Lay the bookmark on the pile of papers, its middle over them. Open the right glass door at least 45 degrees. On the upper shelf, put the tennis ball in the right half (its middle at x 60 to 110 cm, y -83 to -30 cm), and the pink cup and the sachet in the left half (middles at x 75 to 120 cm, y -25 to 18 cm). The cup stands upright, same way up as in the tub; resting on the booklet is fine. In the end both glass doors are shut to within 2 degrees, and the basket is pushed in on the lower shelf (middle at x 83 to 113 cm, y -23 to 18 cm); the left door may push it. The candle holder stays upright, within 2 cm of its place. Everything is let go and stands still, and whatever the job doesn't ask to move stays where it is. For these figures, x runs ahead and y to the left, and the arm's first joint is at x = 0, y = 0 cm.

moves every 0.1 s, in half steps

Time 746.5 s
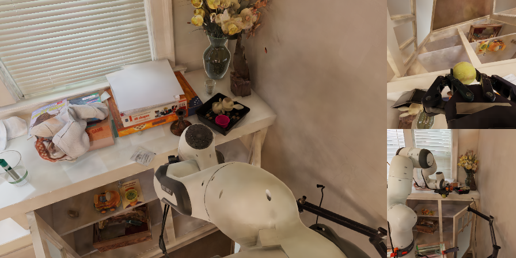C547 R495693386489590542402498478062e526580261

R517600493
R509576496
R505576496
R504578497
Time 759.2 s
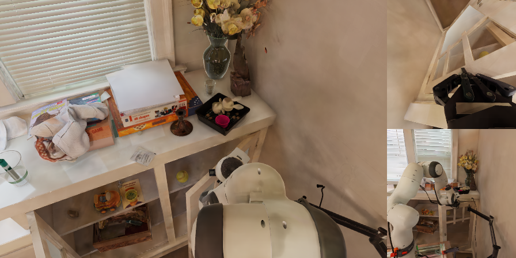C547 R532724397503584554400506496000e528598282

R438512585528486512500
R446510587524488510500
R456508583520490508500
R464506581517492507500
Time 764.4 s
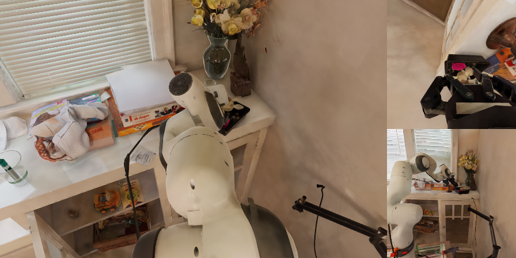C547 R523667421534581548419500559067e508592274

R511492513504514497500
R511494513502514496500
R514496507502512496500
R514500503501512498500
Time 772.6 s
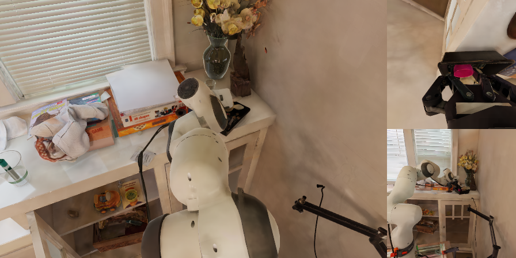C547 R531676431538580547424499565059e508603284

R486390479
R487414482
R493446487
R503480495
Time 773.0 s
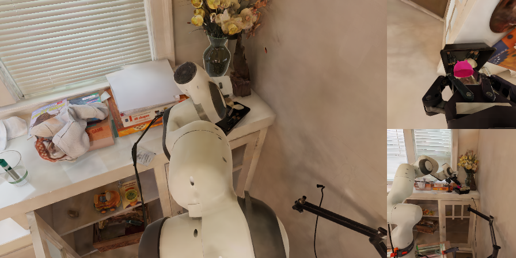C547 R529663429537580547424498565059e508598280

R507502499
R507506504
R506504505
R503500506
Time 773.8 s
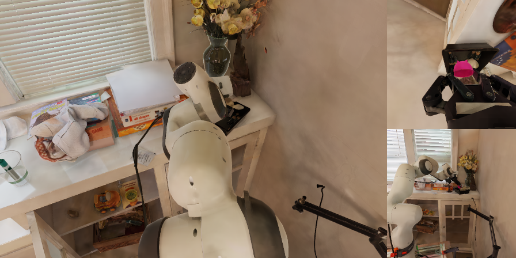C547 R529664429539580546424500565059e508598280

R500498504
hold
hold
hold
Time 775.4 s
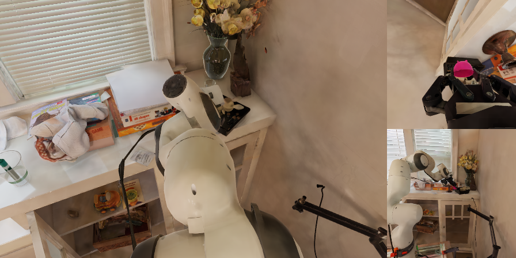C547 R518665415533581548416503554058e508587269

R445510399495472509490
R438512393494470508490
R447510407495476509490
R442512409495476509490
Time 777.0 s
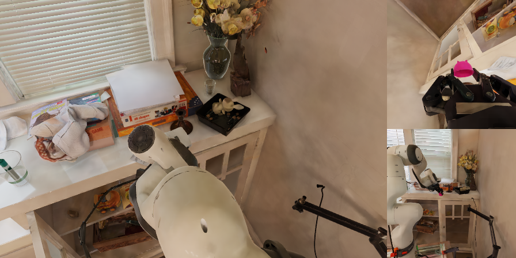C547 R485683380516587546404503528058e511576252

R438542454501494507490
R437548456499494506490
R434552459499494506490
R427560455498494508490
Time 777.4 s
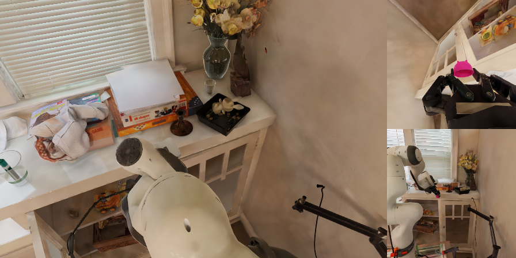C547 R477690375515588545404503527058e509577252

R438550463499494506490
R440554464499496506490
R438560468501496507490
R434566467501496507490
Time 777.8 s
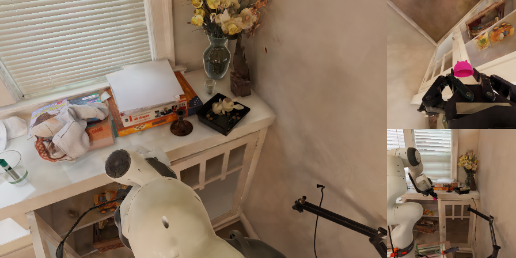C547 R469698371515589544403503526058e504580255

R430576470501496507490
R432584475502498505490
R435582482502498505490
R440584494504498505490
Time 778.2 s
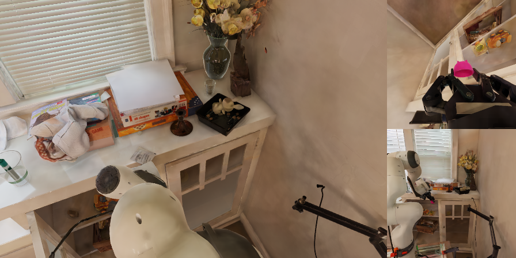C547 R461710367514589544403503526058e497584258

R443586502504500505490
R449588507507500504490
R453590516507502504490
R458592521510502503490
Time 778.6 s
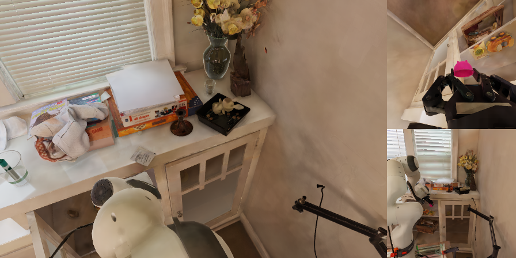C547 R456723368515588545404503528058e489592263

R458594523510502503490e422580524
R465570520507500504490
R467572521507500504490
R467574524507502504490
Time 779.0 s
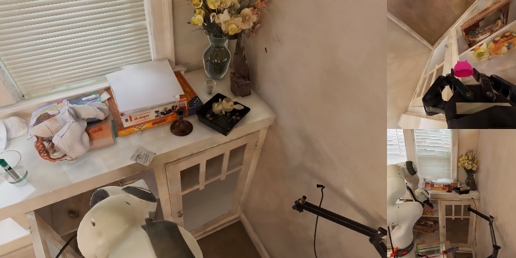C547 R452735371517586547404503529058e480602266

R466582525509504505490
R469568520507504504490
R467572528507504504490
R467572537509504505490
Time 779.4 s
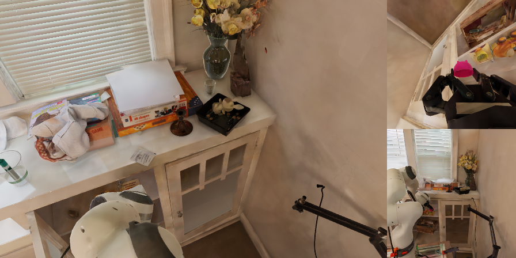C547 R450745374520584550405504531058e473612269

R467578546509504505490
R469578558509504505490
R469576567509504505490
R473574578509504505490
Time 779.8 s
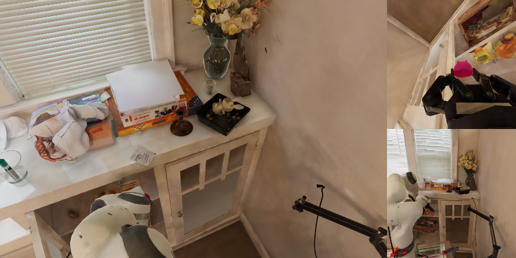C547 R447755382521582553406503533058e469625272

R479554561507504504490
R483552563507504504490
R483554568507506504490
R483556572505506503490
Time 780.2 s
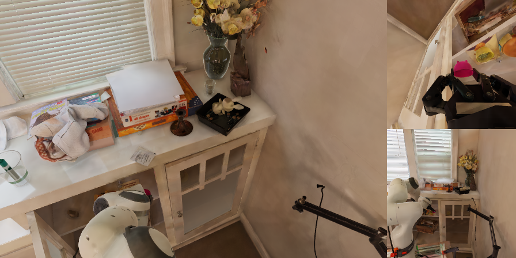C547 R446762391523579557406502534058e469637277

R486562570504504505490
R489564560
R492560550
R492546537
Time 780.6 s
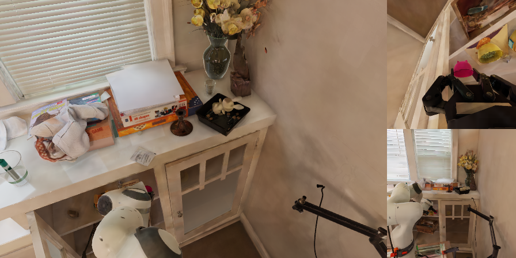C547 R446770400523578559407501535058e472649281

R492538528
R492532523
R492528519
R494526515
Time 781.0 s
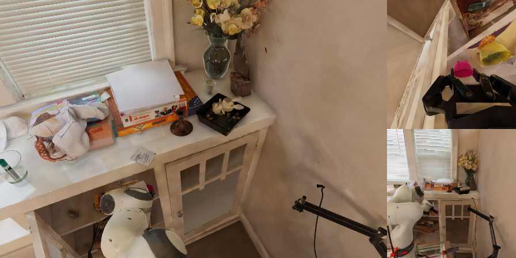C547 R446773403523577559406501535058e475656283

R495524513495502504490
R496524512495502504490
R497524510495500504490
R495522509495500504490
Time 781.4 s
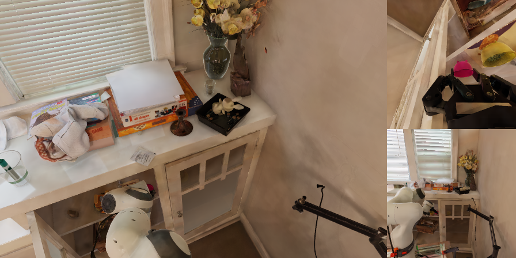C547 R446776405523577559407501536058e477660284

R497518505494500503490
R496514503494500503490
R496510500495500504490
R496508498495500504490
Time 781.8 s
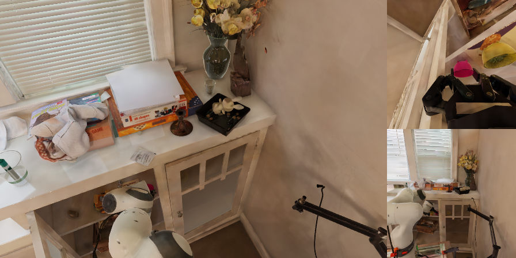C547 R446777406523577560406501535058e478662284

R497506496495502504490
R497506496495502504490
R497504496495500504490
R499504497
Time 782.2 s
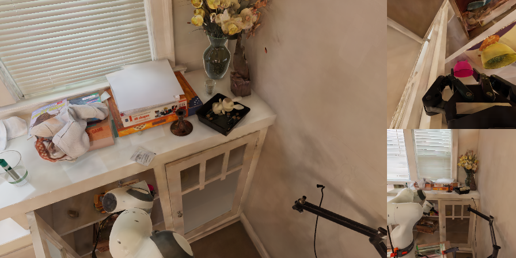C547 R446778406523578558407500536058e478662285

hold
hold
hold
R496498500
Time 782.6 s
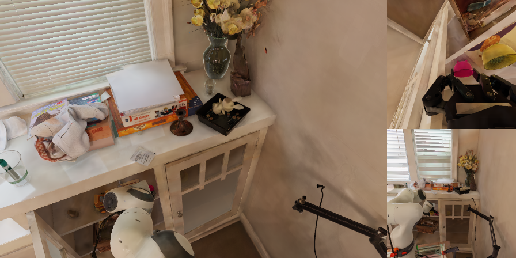C547 R446778406522579558407500536058e479663285

hold
hold
hold
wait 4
R503500499498500499514
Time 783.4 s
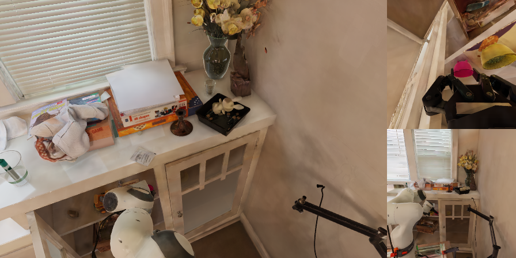C547 R445778406522579558407500536058e479663285

R503500499498500499509
R501500498500500500509
hold
hold
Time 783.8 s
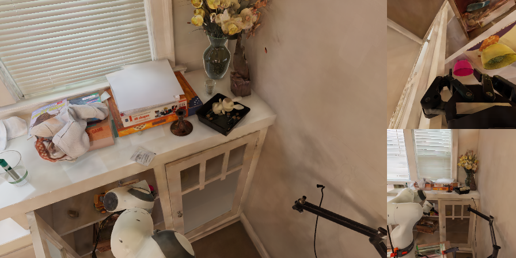C547 R445778406522579558406500535067e479662285

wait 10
R500494496
R500488491
R496472482
R492456471
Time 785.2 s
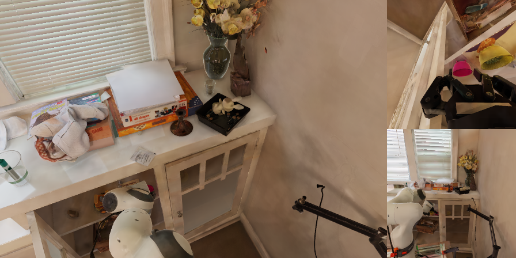C547 R444777404521579558406499535067e477660284

R493436458
R493422444497498496500
R506410420493490496500
R517402398488484498500
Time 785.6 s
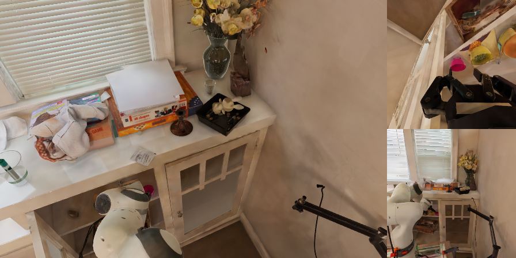C547 R440768398518580558405499532067e472647280

R532394379482478500500
R540390363479474501500
R536416392482478500500
R538414398483474498500
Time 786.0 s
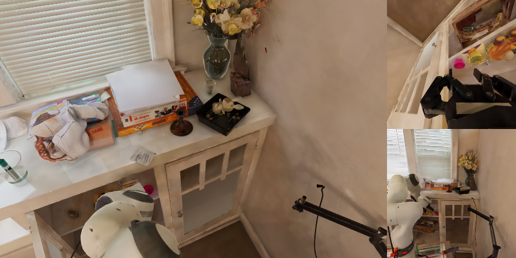C547 R443755383511584553402499522067e472625275

R534410400483468498500
R534400409484460496500
R535388417486454497500
R534378434488450498507
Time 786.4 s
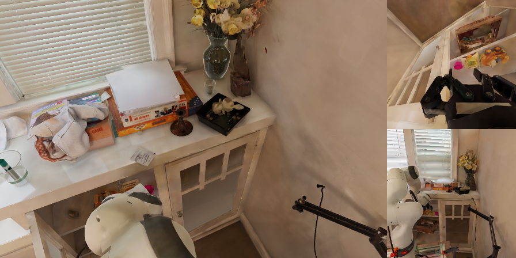C547 R445743370502588548400500504068e480608271

R538374450490446497507
R539372464495444497509
R542372472496442498500
R542374477497442496508
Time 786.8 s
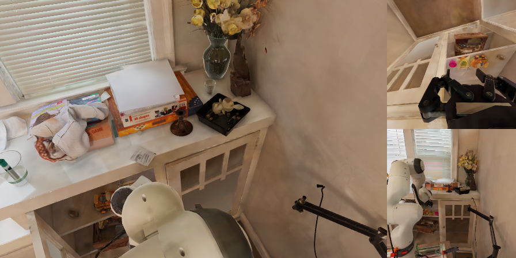C547 R448727362488590542403499476079e498592269

R544376480498442495500
R549380492499446493506
R550386499499448493500
R543418504501462494500
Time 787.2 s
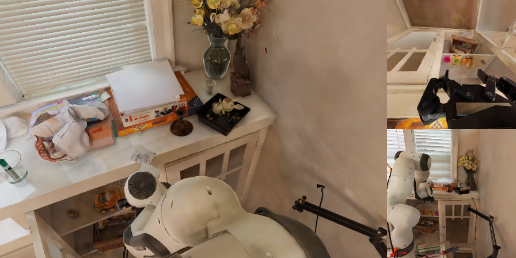C547 R451710359477590536413498450085e517583265

R542418520501462494500
R541412530500460496500
R542396558501454498500
R545382582504452502500
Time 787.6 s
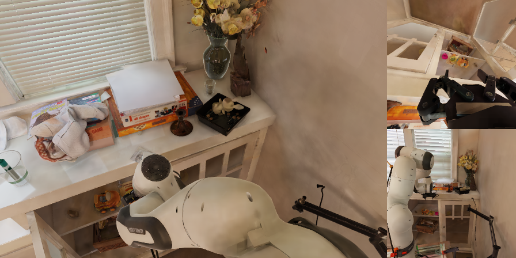C547 R456699359471591530427499432085e527580261

R543372613504452505500
R529400601505468507500
R522398613503468511500e558532540
R520394621504462513500
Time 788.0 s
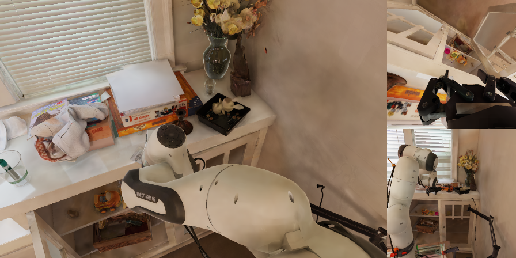C547 R460686369468591526442502418085e534580261

R524378639503456515500
R524398619502468517500
R520428592501484516500
R518458561500494513500
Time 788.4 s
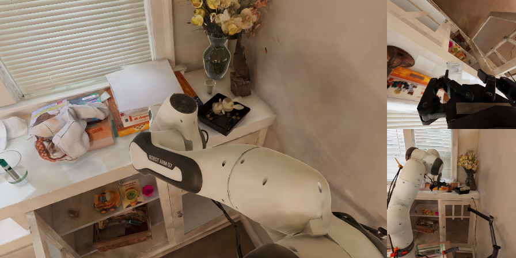C547 R461676380461590521456502410085e540584266

R514472543499498511500
R516472538500500509500
R518470539501502507500
R519472537502502505500
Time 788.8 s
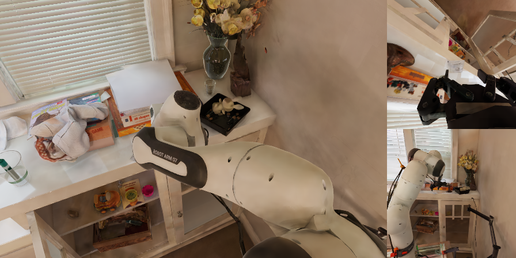C547 R462675382459589520457500410085e541586268

R516476529
R510486519
R503492508
hold
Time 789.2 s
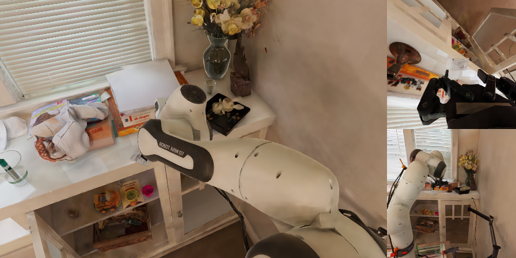C547 R463672386457588520456500410085e543587269

R497500496
R500502496
R502502496
R502502496
R502502496
R502502496
R502502496
R502502496
R502502496
R502502496
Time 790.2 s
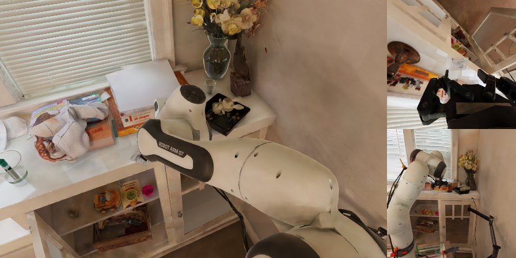C547 R463673386457588520456499410085e543587269

hold
hold
hold
hold
hold
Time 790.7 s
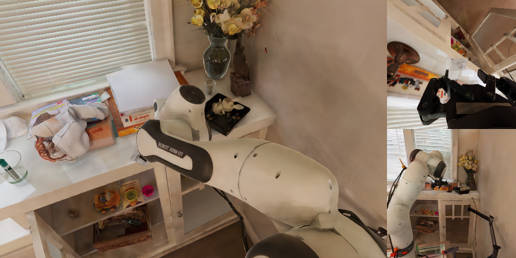C547 R463673385457588520457500410085e542587269

hold
R504500502
R504502502
R503502504
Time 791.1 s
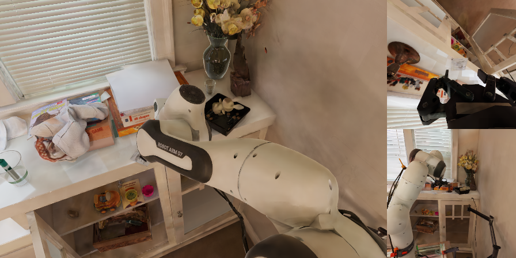C547 R463672385458588520456500410085e542587269

hold
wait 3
R495506504
R493514505
R485532510
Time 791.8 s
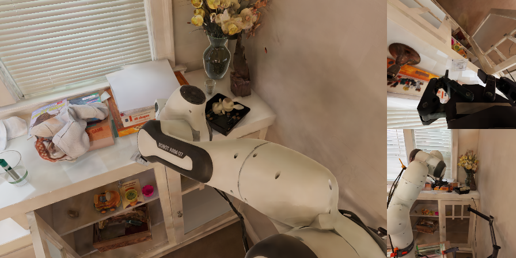C547 R464673385458589520456500410085e542587269

R477548513
R469556516
R468556517
R470552518
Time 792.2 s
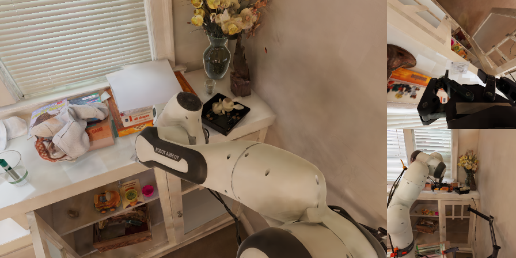C547 R461680386458589520456500410085e541589272

R476538519
R479532518
R481526519
R481526519
